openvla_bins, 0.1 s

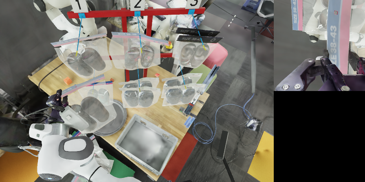R -329 18 769, -16 -75 65, 29 59 75, 40. Camera 1439, 1 -50 -86

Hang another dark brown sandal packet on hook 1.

131 113 118 129 126 129 0
